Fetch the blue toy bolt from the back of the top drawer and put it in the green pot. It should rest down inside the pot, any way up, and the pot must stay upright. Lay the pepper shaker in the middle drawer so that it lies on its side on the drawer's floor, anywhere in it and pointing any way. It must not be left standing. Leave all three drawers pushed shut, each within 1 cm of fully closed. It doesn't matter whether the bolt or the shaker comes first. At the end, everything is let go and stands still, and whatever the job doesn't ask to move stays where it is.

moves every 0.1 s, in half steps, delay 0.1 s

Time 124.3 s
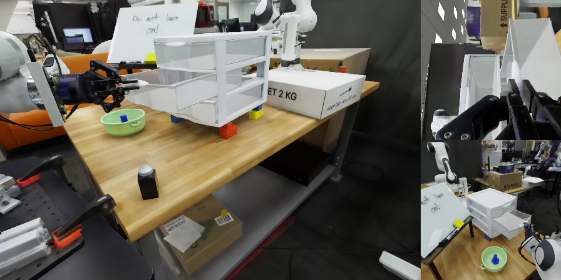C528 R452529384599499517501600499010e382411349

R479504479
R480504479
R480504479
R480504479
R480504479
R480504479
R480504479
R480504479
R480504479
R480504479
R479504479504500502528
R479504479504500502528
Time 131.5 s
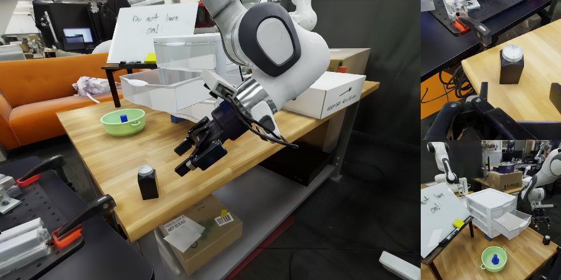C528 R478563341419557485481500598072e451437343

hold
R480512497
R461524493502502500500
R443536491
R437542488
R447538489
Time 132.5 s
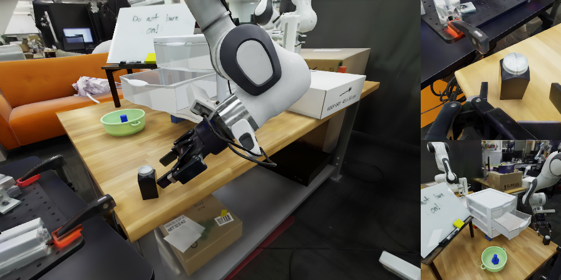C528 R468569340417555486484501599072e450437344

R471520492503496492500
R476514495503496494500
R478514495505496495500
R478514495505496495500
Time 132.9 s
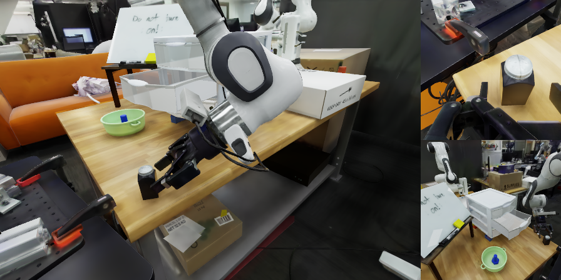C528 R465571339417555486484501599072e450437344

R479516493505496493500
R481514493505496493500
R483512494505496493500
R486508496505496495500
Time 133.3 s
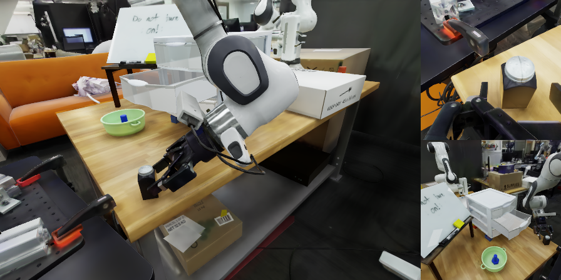C528 R464573339418555486484502599072e450437345

R490506497505496495500
R490504497505496495500
R492504497505496495500
R490502497505496495500
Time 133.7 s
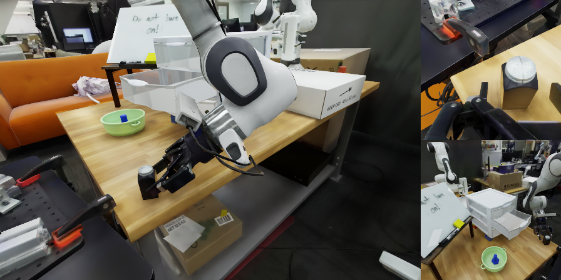C528 R463574339418556486483501599072e450437345

R494498497
R496496498
R500494498
R502496498
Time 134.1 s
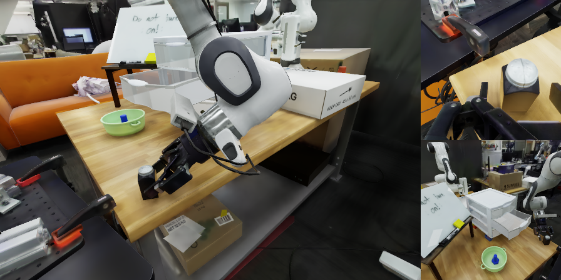C528 R462573339419557486482500598072e449436345

R502498496
R502502496
R502502498
hold
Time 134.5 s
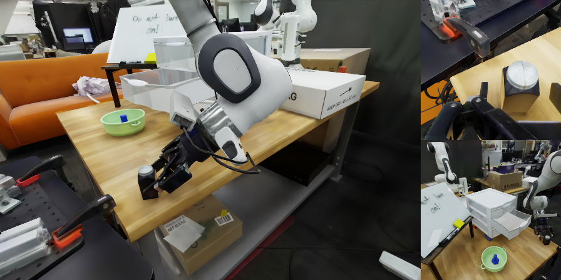C528 R462573339419558486482499598072e448435345

hold
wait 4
R502504498498500500460
R502504498500500500460
R502504500500500500460
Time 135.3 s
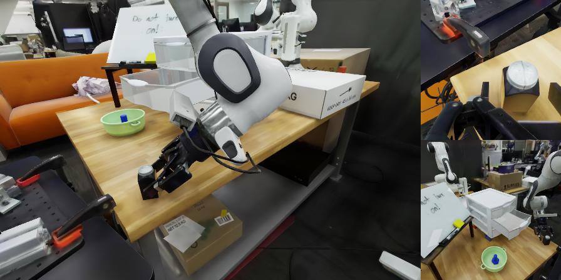C528 R462573339420558486482500598059e448435345

R502504500500500500460
R502504500500500500460
R502502500500500500460
R502502500500500500465
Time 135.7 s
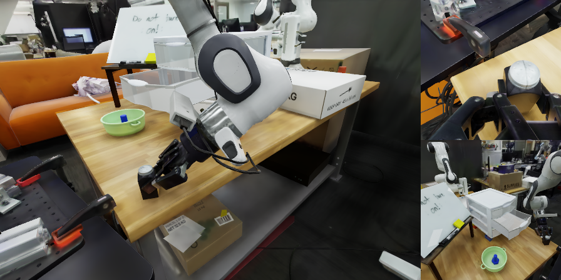C528 R462573339420558486482500598035e448435345

R502502500500500500465
R502502500500500500466
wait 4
R502476502498500498490
R504448502499500494490
R507416509498502482490
R506386515496504471490
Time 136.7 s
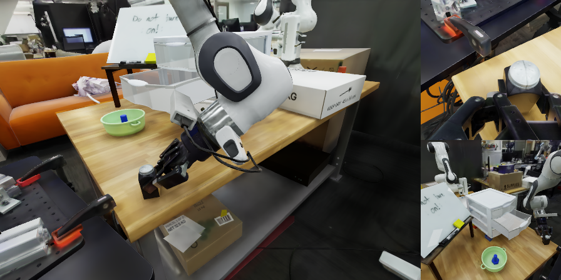C528 R464571339421559485482500598035e445431344

R500364518495506459490
R492352515494506453490
R482350512495504449490
R477352509495504447490
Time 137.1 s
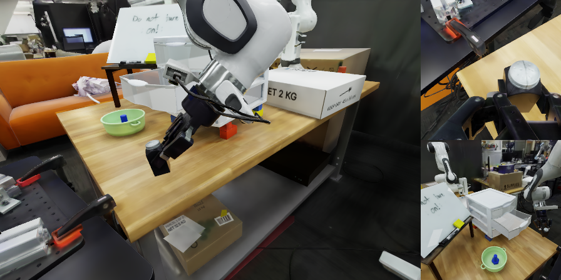C528 R470555343435574485485507599035e433417338

R475358509495506447490
R475362509497506445490
R476372515501506446490
R477380523503504446490
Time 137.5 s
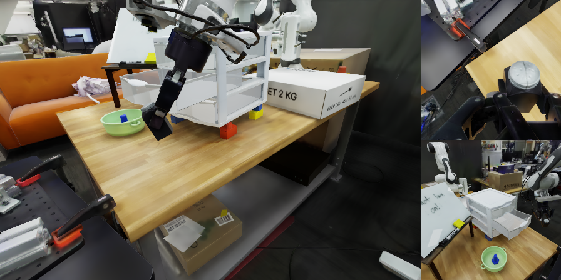C528 R471537346456588483489514598035e416402320

R479394540507498448490
R479406554511494449490
R481426568512490453490
R482442574514488455490
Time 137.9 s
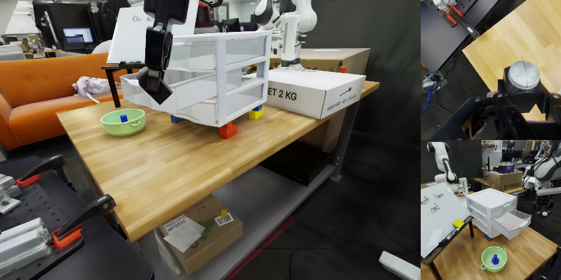C528 R471523355478597486491512599035e404397303

R486458563513488463490
R490472563513486465490
R493480568513484463490
R495486558510486467490
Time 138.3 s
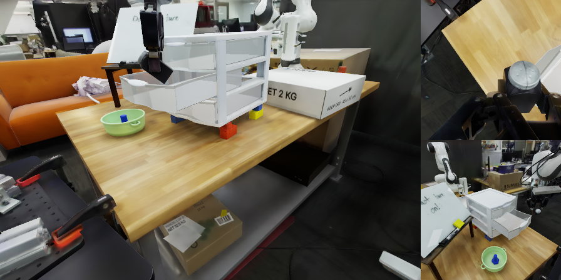C528 R471518367495600492485507599035e399396298

R494494564511486465490
R495502570513486463490
R496504560512486467490
R496518562512486467490
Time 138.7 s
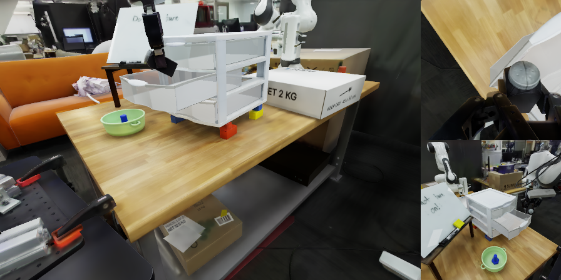C528 R471518379511599499479503598035e398396299

R500526563510486469490
R502530561510486469490
R501524542507490479490
R502520534507492481490
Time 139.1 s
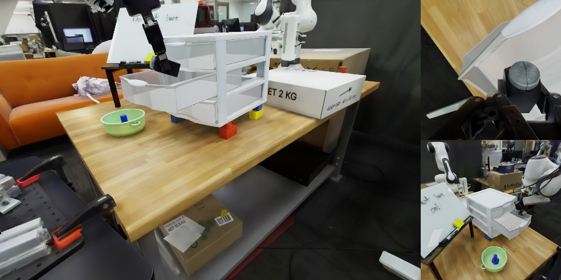C528 R471522389524597506472501596035e399396304

R505514527506494483490
R505512525506494483490
R503510521504494484490
R502508516504496486490
